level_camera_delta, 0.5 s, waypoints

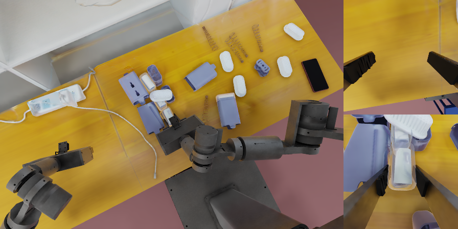R 0 831 152, -30 77 57, 88 0 47, 38. L -336 764 12, -5 98 19, 97 0 25, 94. Camera 868, 1 98 20, 100 -1 0

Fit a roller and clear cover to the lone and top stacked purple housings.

R511462505495506505494 L500500500500500500499
